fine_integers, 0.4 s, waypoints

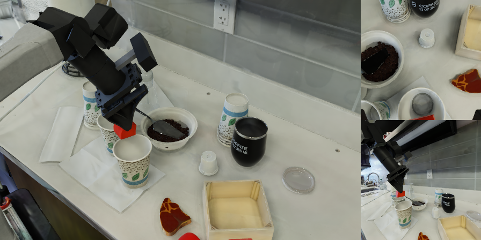R 332 45 201, 50 -19 -84, -41 -91 -3, 37. Camera 41 -487 696, 50 59 -64, 77 -64 0
33209,4515,20099,28699,-6217,8435,3657

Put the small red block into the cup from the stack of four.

34740,4316,15187,28803,-6044,7219,3308
